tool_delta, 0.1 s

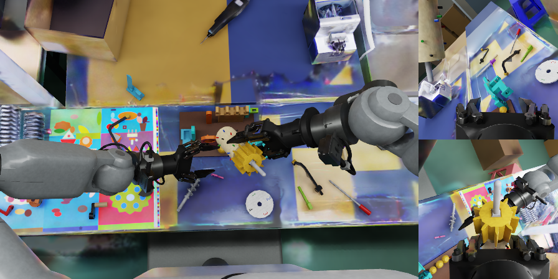R 63 777 194, -72 70 -1, -65 -66 36, 50. L 14 952 205, 83 51 21, -19 62 -76, 71. Camera 1135, 0 96 26, 100 0 0

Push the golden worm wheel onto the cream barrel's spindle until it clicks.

R504498502496500506459 L500500500500500500499
